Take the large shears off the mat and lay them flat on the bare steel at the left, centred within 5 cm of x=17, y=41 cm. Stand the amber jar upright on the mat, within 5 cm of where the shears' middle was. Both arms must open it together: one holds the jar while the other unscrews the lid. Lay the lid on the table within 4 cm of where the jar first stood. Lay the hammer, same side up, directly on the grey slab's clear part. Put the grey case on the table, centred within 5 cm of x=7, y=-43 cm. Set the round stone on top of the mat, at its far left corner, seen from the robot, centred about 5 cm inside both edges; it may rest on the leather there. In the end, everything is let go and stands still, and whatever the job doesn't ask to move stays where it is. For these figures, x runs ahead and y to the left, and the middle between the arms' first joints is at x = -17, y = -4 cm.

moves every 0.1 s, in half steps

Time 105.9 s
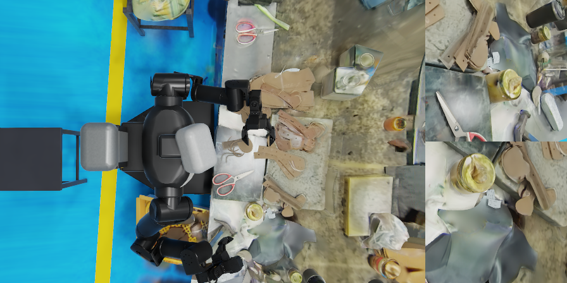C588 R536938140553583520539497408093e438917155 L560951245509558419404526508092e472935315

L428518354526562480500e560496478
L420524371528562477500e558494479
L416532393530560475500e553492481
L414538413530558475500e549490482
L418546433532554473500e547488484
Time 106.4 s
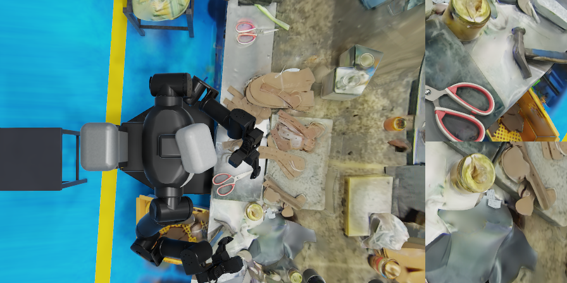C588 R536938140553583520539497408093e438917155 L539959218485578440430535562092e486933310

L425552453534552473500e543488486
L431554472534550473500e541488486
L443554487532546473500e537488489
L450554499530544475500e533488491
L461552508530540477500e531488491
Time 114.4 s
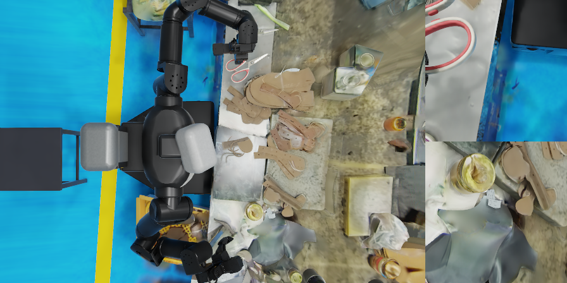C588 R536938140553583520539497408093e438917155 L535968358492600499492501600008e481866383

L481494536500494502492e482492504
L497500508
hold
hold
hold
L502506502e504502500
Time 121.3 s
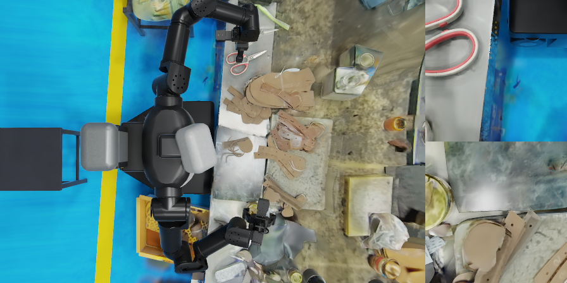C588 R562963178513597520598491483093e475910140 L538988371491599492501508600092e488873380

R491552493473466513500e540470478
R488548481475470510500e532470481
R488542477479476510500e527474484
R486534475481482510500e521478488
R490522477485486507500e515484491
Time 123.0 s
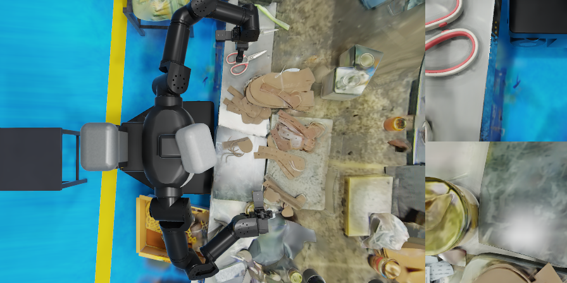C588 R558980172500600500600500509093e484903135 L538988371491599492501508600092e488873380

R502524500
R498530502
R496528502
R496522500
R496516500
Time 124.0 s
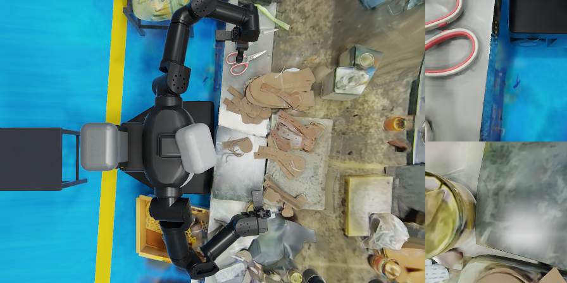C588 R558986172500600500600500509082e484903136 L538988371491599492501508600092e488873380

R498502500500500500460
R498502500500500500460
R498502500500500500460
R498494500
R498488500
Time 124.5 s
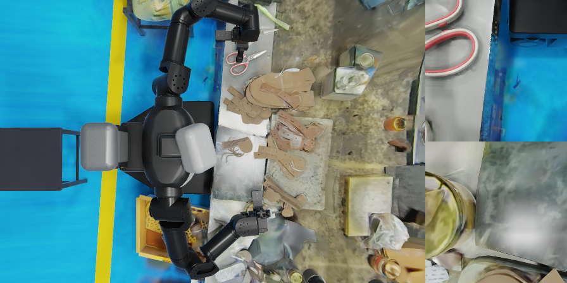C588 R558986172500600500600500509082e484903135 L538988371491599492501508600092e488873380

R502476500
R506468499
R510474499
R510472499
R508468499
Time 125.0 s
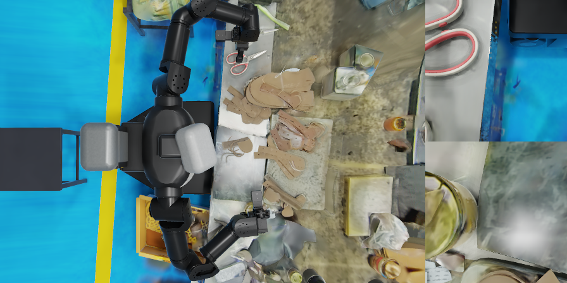C588 R557981172499600500600501509082e484901134 L538988371491599492501508600092e488873380

R512462499
R510462499e513474487
R510466499e513474487
R510472499
R506484499
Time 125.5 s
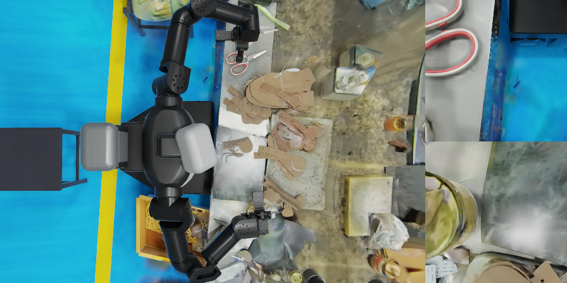C588 R557975172499600500600501509082e485897132 L538988371491599492501508600092e488873380

R506490499
R506492499
R508492499
R508492499
R506494499
R504496500
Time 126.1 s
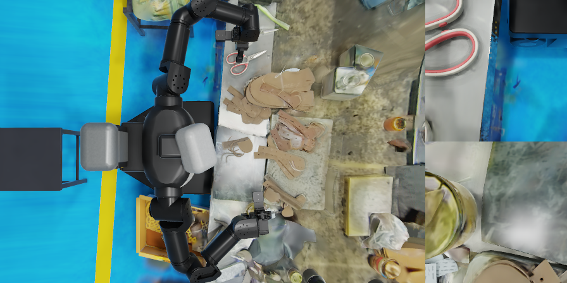C588 R558974173500600500600500509082e486897132 L538988371491599492501508600092e488873380

R504496500
R504496498
hold
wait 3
R486494525498484502490e508494497
R454482566494456505490e517478492
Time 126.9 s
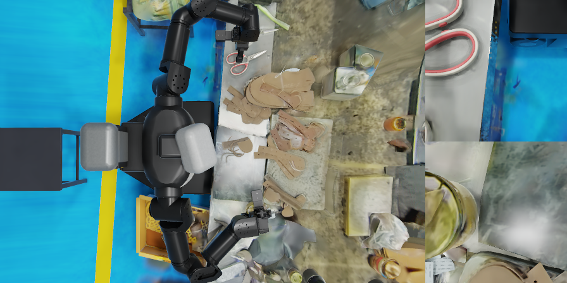C588 R556972176500600499598501518082e486896131 L538988371491599492501508600092e488873380

R440482574494450505490e515476491
R463492537498472504490e508486495
R490500503498494502490
R500502496
R498504498
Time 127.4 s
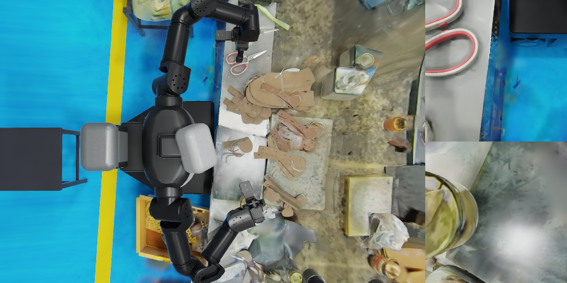C588 R550970183498600497594503534082e489893130 L538988371491599492501508600092e488873380

hold
hold
R499502508e502500502
R498504526504496498490e510500503
R497504551506492497490e519500506
R490504569508488497490e531498511
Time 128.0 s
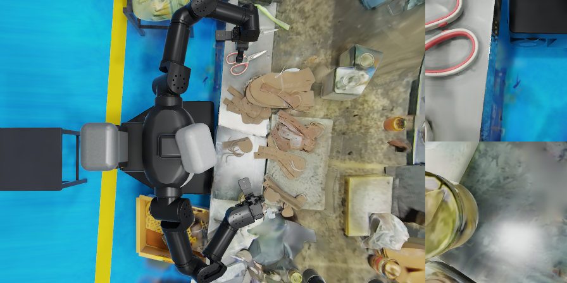C588 R549972190499600499593501537082e491893132 L538988371491599492501508600092e488873380

R489504581508486495490e537496513
R481504578506484497490e543492514
R477504576506482497490e546486516
R474504563504484496490e545480514
R472504549500484496490e543478514
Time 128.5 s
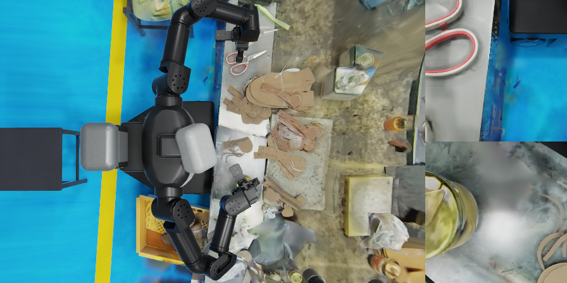C588 R545973208502600504588496548082e502890135 L538988371491599492501508600092e488873380

R471506533498486498490e539478512
R476506520496488498490e533478511
R481504508496492498490e525480508
R488502505e514488505
R496500502e506494501
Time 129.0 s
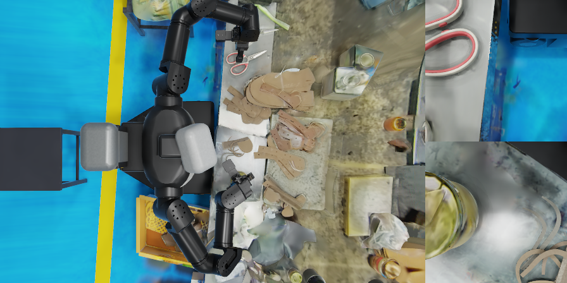C588 R540974211503600502584496554082e508886137 L538988371491599492501508600092e488873380

hold
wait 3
R498502502
R500506500
R500508500
R498510498
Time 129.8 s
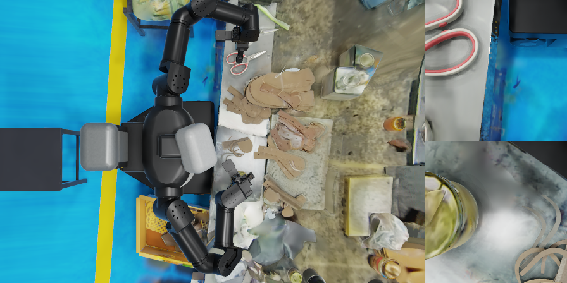C588 R540975212504600502584496554082e509886137 L538988371491599492501508600092e488873380

R496510498
R498508498
R500508500
R500508500
R498510498
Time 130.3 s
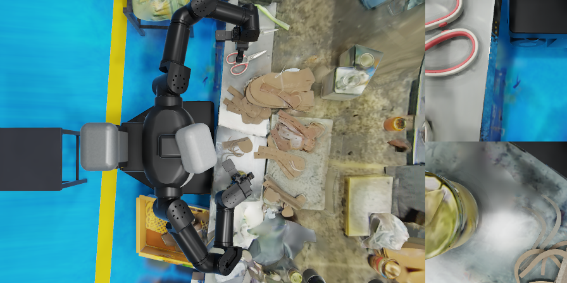C588 R540976212504600502584496554082e509887138 L538988371491599492501508600092e488873380

R498510498
R498510498
R498508500
R498508498
R500508498
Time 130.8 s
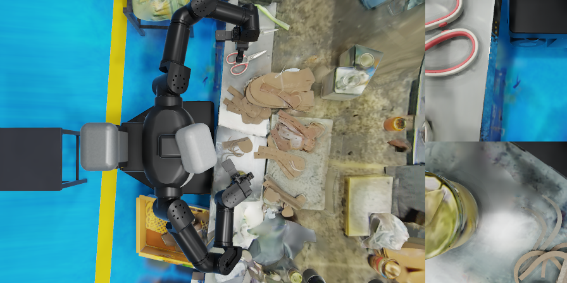C588 R540978212504600502584496554082e509887138 L538988371491599492501508600092e488873380

R500506498
R498504498
R498504500
R498504500
R498504498
R498504498
R498504498
R498504498
R498504498
R498504498
R498504498
R498504498
R498504498
R498504498
R498504498 L502500480498500498500e494498503
R498504498 L506500431489498493500e488498503
R498504498 L501498377481496490500e478498506
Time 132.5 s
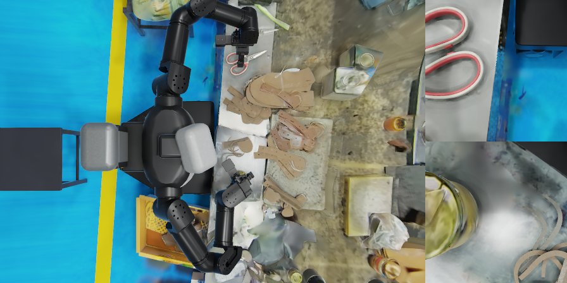C588 R540978212504600502584495554082e509887138 L540988361495599486499514599092e487873380

R498504498 L488488348477494492500e474498506
R498504498 L476478346478490498500e476498506
R498504498 L470476374482488502500e480496506
R498504498 L473482422488492503500e486496503
R498504498 L483492471e494498503
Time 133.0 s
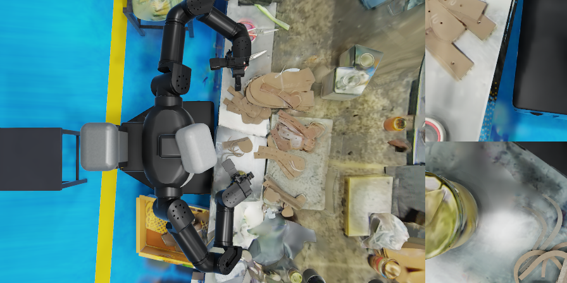C588 R540978212504600502584495554082e509887138 L535983331498596471491529595092e483872382

R498504498 L496498496
R498504498
R498504498
R498504498
R498504496
R498504496
R498504498
R498504498
R498504496
R498504496
R498504498
R498504498
R498504496
R498504496 L502502482496500500500e504506498
R498504498 L506504433484494501500e511520493
R498502498 L510504367466486505500e521540486
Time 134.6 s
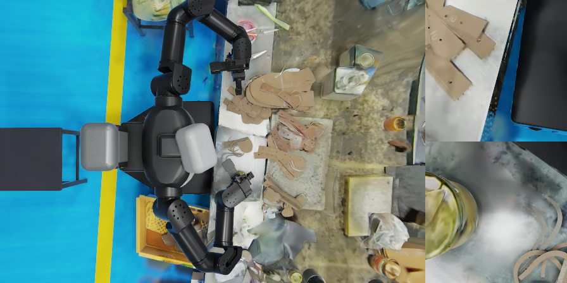C588 R540978212504600503584495555082e509887138 L536983321499593463487537592092e484876380

R498502496 L509500310453478510500e528560477
R498504496 L508490274441468517500e529578469
R498504498 L506476256434460524500e520594458
R498504496 L506468262435452534500e509606447
R498502496 L508464278436444544500e494612438
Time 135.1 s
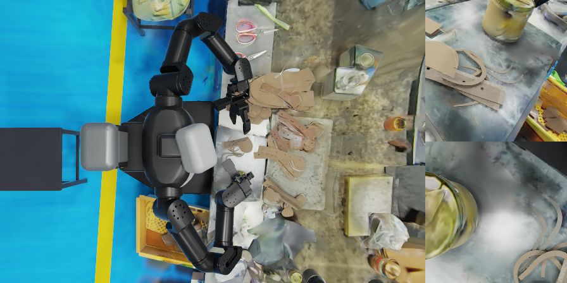C588 R540978212504600503584495555082e509887138 L541977264506560420446569548092e488897371

R498502498 L508470306440438552500e476612430
R498504496 L503486339447438561500e459606423
R498504496 L496504368456442566500e449596420
R498502498 L486520395464448566500e441582423
R498502496 L474530416472454563500e437564429
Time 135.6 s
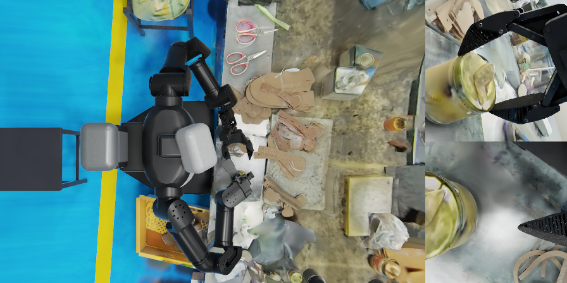C588 R540978212504600503584495555082e509887138 L542977228529534411407531482092e478920353

R498504496 L468534437479464556500e442548439
R498504496 L470526453486476541500e454532454
R498502496 L481514472492486525500e473518470
R498502496 L493504489497494510500e489506489
R498504496
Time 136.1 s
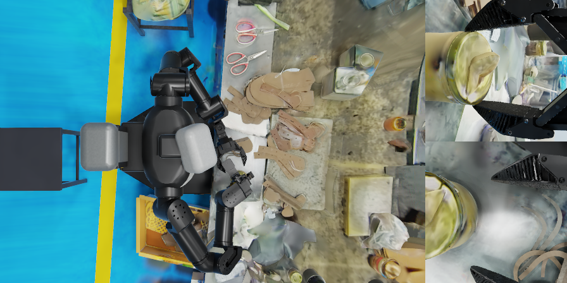C588 R540978212504600503584495555082e509887138 L536982220533535412406503466092e469927344

R498504496
R498502498
R498502498
R498502496
R498502496
R498502498
R498502498
R498502496
R498504496
R498502498
R498502498
R498502496
R498502496 L504502496
R498502498 L505504491
R498502498 L509508485
R498504496 L510512479
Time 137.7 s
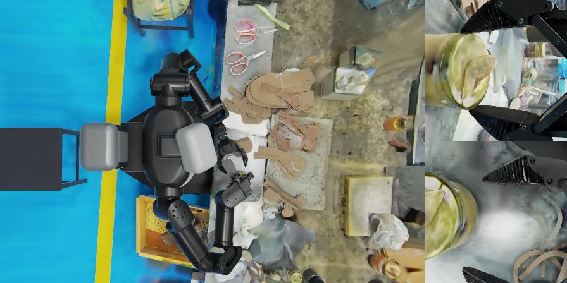C588 R540978212504600503584495555082e509887138 L538982218534535413406503465092e470928342

R498504496 L505508486
R498502498 L505508488
R498502498 L507510485
R498502496 L505508486
R498502496 L503508488
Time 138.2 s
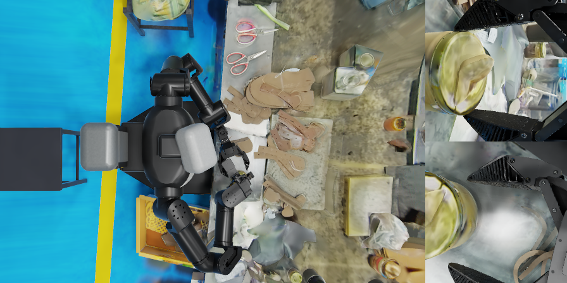C588 R540978212504600503584495555082e509887138 L540984214534535413406503465092e472929338

R498502498 L503510486
R498502498 L505508484
R498502496 L501506490
R498502496 L501504492
R498502498 L501506492
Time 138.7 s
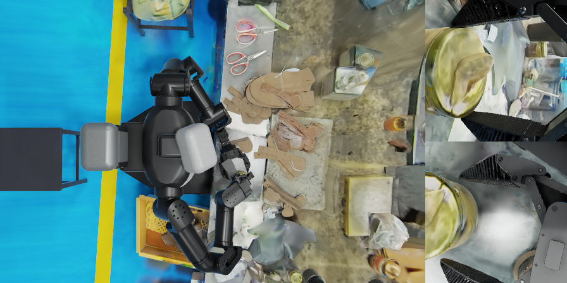C588 R540978212504600503584495555082e509887138 L541985211534535413406503465092e473930335

R498502498 L503506490
R498502496 L503506490
R498502496 L501504490
R498502498 L501504492
R498502498 L501506494
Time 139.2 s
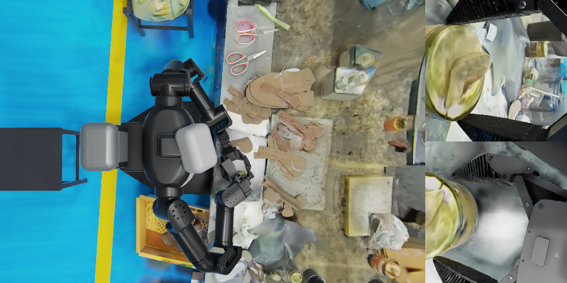C588 R540978212504600503584495555082e509887138 L542986209534535413406503465092e474931333

R498502496 L501504494
R498502496 L499504492
R498502498 L501504492
R498502498 L501506492
R498502496 L501506494
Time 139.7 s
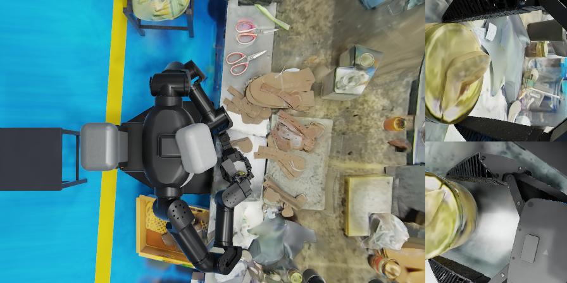C588 R540978212504600503584495555082e509887138 L542986207534535413406503465092e474932331

R498502496 L499504494
R498502498 L501504494
R498502498 L501506492
R498502498 L501504494
R498502496 L498502496
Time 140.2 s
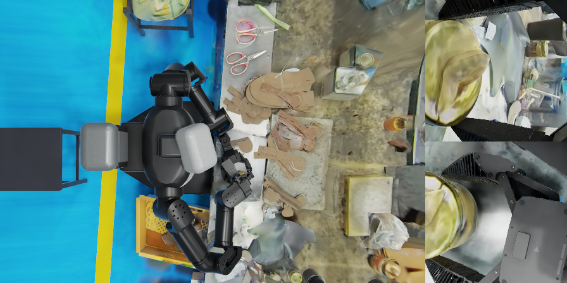C588 R540978212504600503584495555082e509887138 L543987206534535413406503465092e475932329

R498502496
R498502498 L498504500500502500460
R498502498 L498504500500502500460
R498502498 L500502500502500500460
R498502498 L500502500502500500460
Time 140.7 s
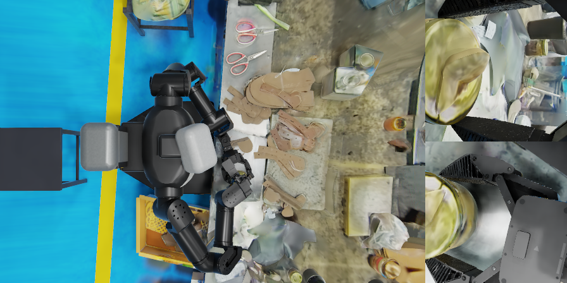C588 R540978212504600503584495554082e509887138 L543987206533535412406503466086e475932329

R498502498 L500502500500500498460
R498502498
R498502498
R498502498
R498502498
R498502498
R498502498
R498502498
R498502498
R498502498
R498502498
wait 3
R498502498498492500490
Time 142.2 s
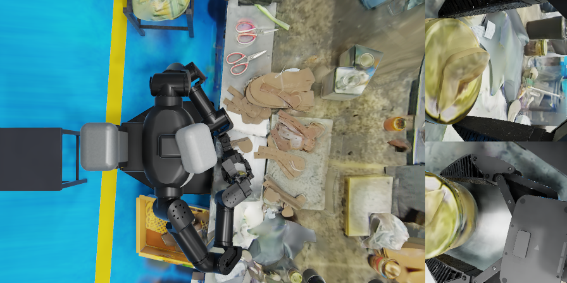C588 R540978212504600502583495555082e509887138 L543987206534534412406504465086e475932329

R498502498498484500490
R496502498498474502490
R496502498498468502490
R496502498498462500490
R496502498498458500490
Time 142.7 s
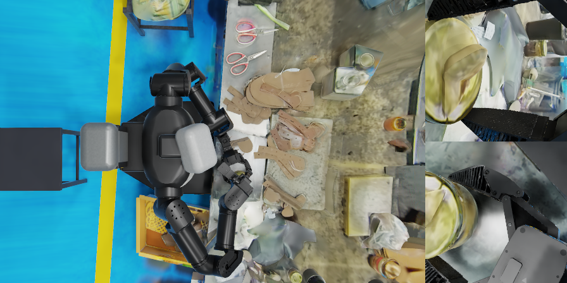C588 R540978212504600502565496576082e509883136 L543987206534534412406504465086e475932329

R496502498498458500490
R496502498498456500490
R496502496498458500490
R498502496498458500490
R498502496498458500490
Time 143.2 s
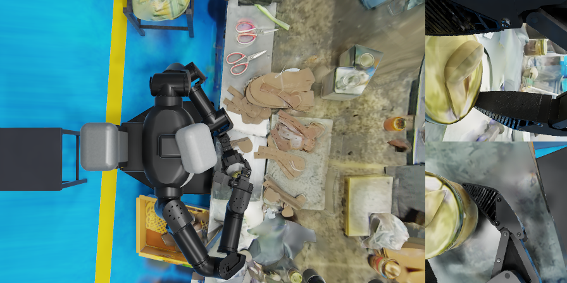C588 R540978212504600503530496595082e510879136 L543987206534534412406504466086e475932329

R498502496496458500490
R498502498496456500490
R498502496498458500490
R498502496498458498490
R498502496496458498490
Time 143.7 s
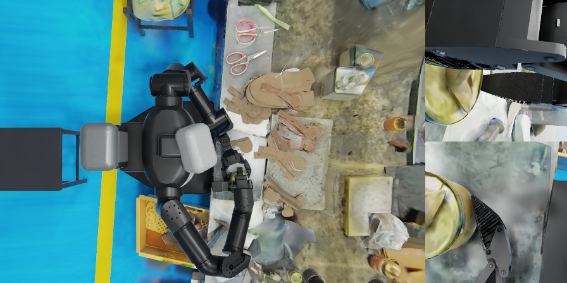C588 R540978212504600503491498600082e514876138 L542987206533534412406504466086e475932329

R498502496496458500490
R498502496498456500490
R500502496498456500490
R500502496496458500490
R500502496496458498490
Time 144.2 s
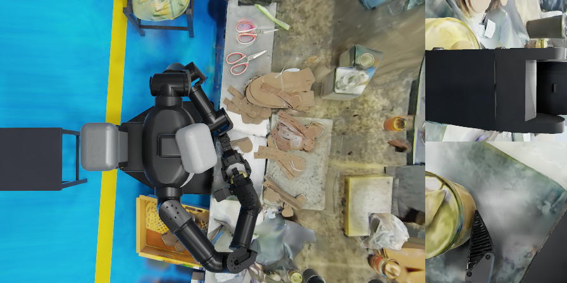C588 R540978212503600503453499588082e520873142 L542987206533534412406504466086e475932329

R500502496498458498490
R499502494496462498490
R499502494496468498490
R497496494498482500490
R497492494
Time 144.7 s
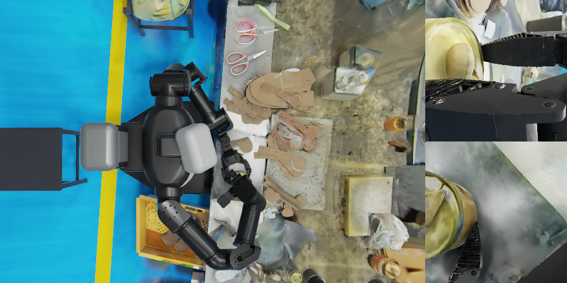C588 R540978212504600503432500573082e523871145 L543987206533534412406504466086e475932329

R497480494
R497472494
R498470496
R504468502
R504472502
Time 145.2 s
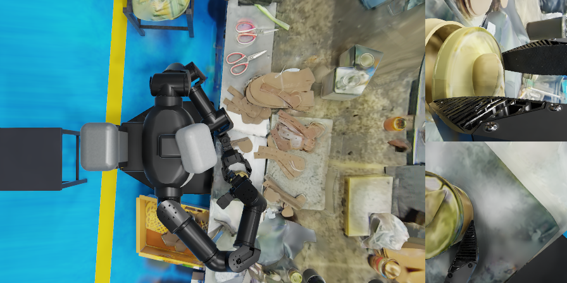C588 R539972211502600502432500573082e523868144 L543987206534534412406504465086e475932329

R506478501
R506486501
R506492501
R504494502
R504494502
R504496502
R504496502
R502496502
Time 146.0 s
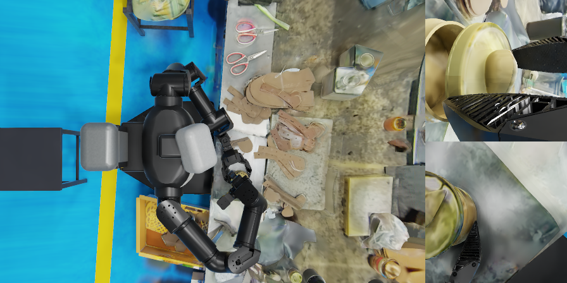C588 R539970211503600502432501573082e523867144 L543987206534534412406504465086e475932329

hold
hold
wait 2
R500500504502504500490e496504496
R501500514508518499490e483518486
R502502520512536501490e465534471
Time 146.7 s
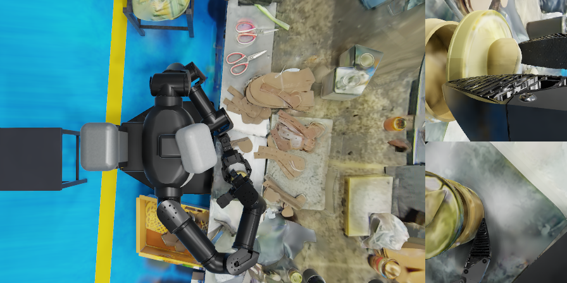C588 R541969213505600505439499579082e520869141 L543987206534534412406504465086e475932329

R503504510514552503490e448544461
R507504489512566503490e432544454
R504506457507574505490e419538449
R497508426499578508490e415528451
R487508401491576513490e416516455
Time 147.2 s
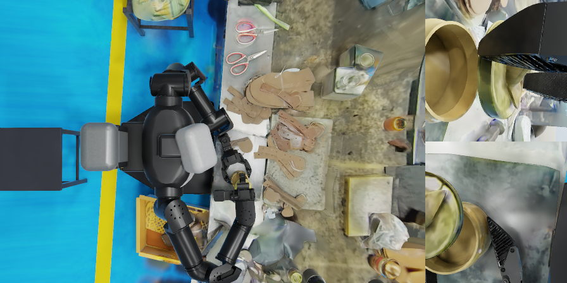C588 R543970202506600506500494600082e502877130 L543987206534534412406504466086e475932329

R474506390485568515490e422502463
R468504394483558514490e435494472
R466502417487542511490e450490478
R473502450491524509490e471492489
R488502481496510504490e490498497
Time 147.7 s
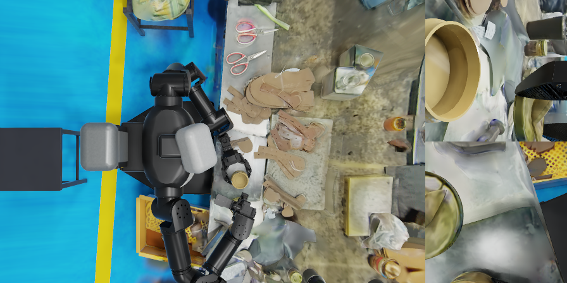C588 R537970182497600493538507592082e489876124 L543987206534534412406504466086e475932329

R496502498
R496502500
R496502500
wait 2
R510512499502508500490e502508502
R540534496504532498490e505526508
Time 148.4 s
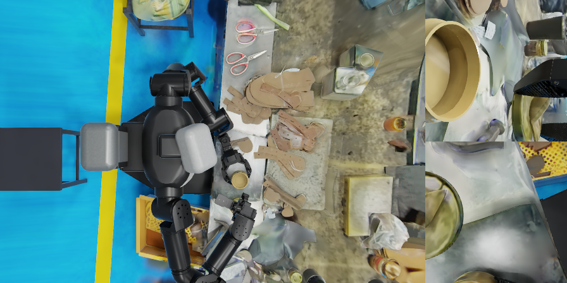C588 R540972181497600495545506589082e489878125 L543987206534534412406504466086e475932329

R571560485508558495490e507548515
R579584469508574495490e500562520
R565594446504580496490e492566523
R539588440502570498490e486558521
R514562453500546500490e485538513
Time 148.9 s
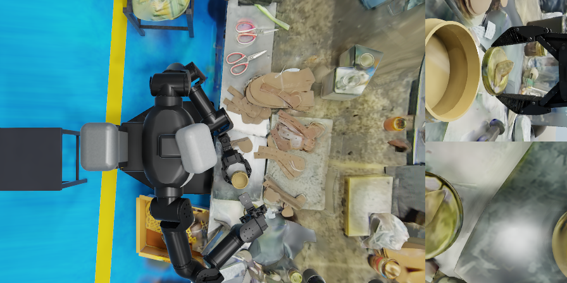C588 R556991170500600500588500547082e488891129 L543987206534534412406504466086e475932329

R500528480500518502490e493516507
R498506498
hold
hold
hold
R500508500 L500500500500500500514
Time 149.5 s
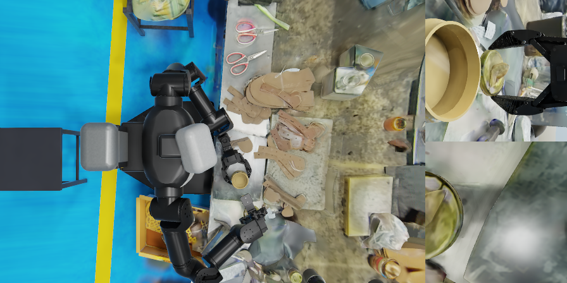C588 R556993169500600500590500543082e488893130 L543987206534534412406504466086e475932329

R500512500
R500520500 L500500500500500500506
R498528502 L502496500
R494532501 L504496500
R496530500 L502496500
